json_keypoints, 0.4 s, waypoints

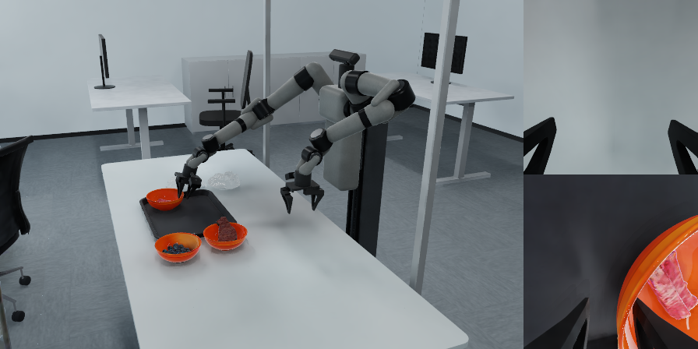R 624 -174 44, 30 3 -95, 95 8 30, 34. L 309 308 140, 2 0 -100, -100 1 -2, 89. Camera 967 1695 823, -33 -88 -34, -94 35 0
{"right": {"points": [588.1, -177.9, 158.3, 598.8, -176.3, 35.8, 649.6, -171.9, 52.0]}, "left": {"points": [305.8, 307.6, 259.8, 254.0, 308.6, 138.6, 363.2, 307.4, 141.1]}}

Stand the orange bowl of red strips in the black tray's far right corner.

{"right": {"points": [573.2, -177.8, 192.7, 582.5, -176.1, 69.7, 636.1, -171.5, 86.8]}, "left": {"points": [306.3, 306.5, 259.8, 253.8, 307.7, 138.8, 363.0, 307.0, 140.7]}}
